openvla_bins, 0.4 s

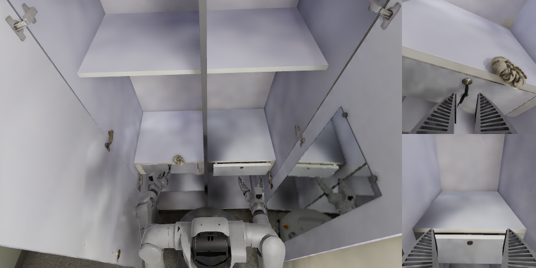R 294 265 1281, -1 -58 82, 100 -3 -2, 119. L -242 274 1508, 21 -35 91, 92 -24 -30, 37. Camera 1375, -3 -57 -82

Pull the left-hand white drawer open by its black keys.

128 128 128 128 128 128 253 134 118 161 126 129 128 67
